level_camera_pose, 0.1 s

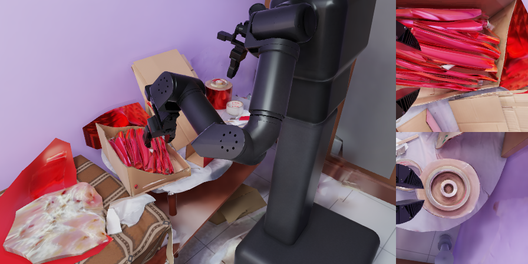R 163 634 1484, -23 96 12, 50 1 86, 18. L -146 656 938, -20 87 44, 91 1 41, 59. Camera 799, 0 55 84, 100 0 0
R541658621477596512550501586018 L464664485480587544591501541059

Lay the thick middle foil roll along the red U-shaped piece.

R551662608474596511542501591018 L452663496489595530595501532043
